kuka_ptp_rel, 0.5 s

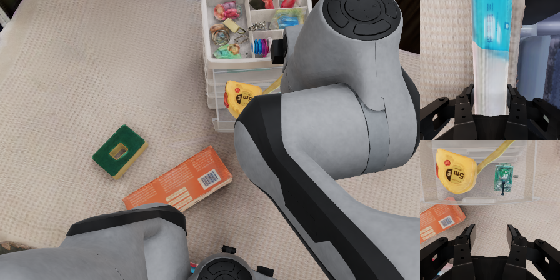R joints 28 -19 -6 -148 -4 132 -37, 398 -96 229, 5 1 -100, 28 -96 1, 44. L joints -18 0 -48 -171 1 172 -20, 121 -37 27, 0 0 -100, -100 5 0, 42. Camera 131 -15 843, 33 7 -94, 22 -98 0

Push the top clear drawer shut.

R: PTP_REL {A1 -0.02, A2 0.07, A3 0.01, A4 0.01, A5 -0.05, A6 0.20, A7 0.15}
L: PTP_REL {A1 0.00, A2 0.00, A3 -0.13, A4 0.00, A5 -1.20, A6 0.00, A7 1.39}
L: GRIP(69.9)
